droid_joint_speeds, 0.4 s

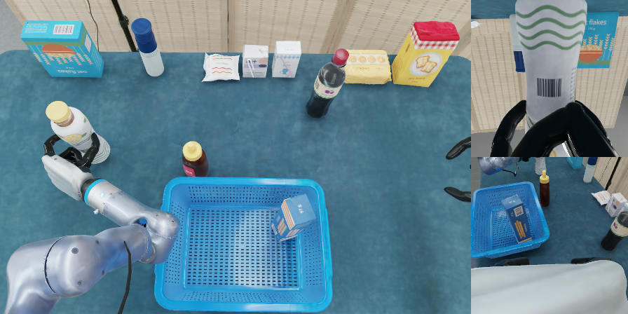R joints 6 -28 48 -111 -61 19 30, 410 -351 305, 19 76 -62, 97 -24 0, 52, tips -14 89 123, -27 132 142, -29 79 90, -40 82 72, -55 80 61. L joints -83 -109 6 -49 -54 87 -43, 522 343 144, 100 -2 1, 2 100 1, 58, tips 17 87 125, 34 135 140, 32 78 86, 43 81 68, 57 78 58. Camera 214 4 832, 37 0 -93, 4 -100 2

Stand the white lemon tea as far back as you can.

[0.00, 0.00, 0.00, 0.00, 0.00, 0.00, 0.00, 0.44, 0.000, 0.000, 0.000, 0.000, 0.000, 0.000, 0.000, 0.000, 0.000, 0.000, 0.000, 0.000, 0.000, 0.000, 0.000, 0.42, 0.13, 0.36, 0.35, 1.09, -1.07, -0.19, 0.87, 0.000, 0.000, 0.000, 0.000, 0.000, 0.000, 0.000, 0.000, 0.000, 0.000, 0.000, 0.000, 0.000, 0.000, 0.000]
